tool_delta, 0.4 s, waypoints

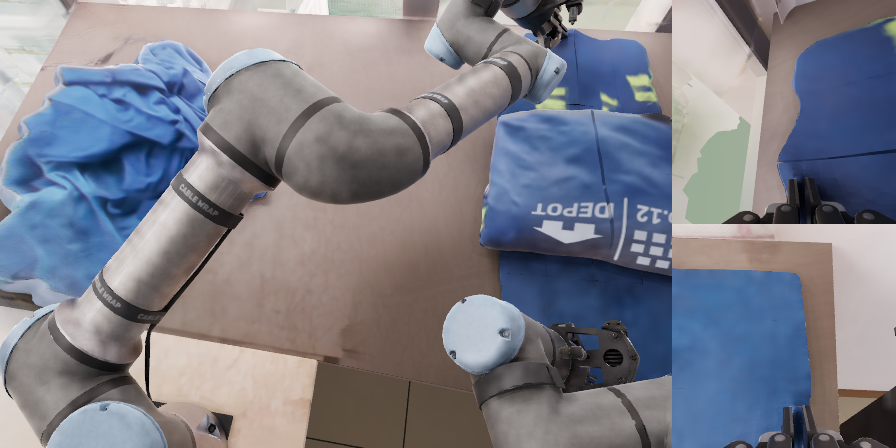R 289 712 79, 61 79 -7, -11 0 -99, 10. L 383 716 735, 65 73 22, -11 37 -92, 8. Camera 757, -8 90 43, 100 8 0

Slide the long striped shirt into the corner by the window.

R504502507498500502490 L510503516500502502492
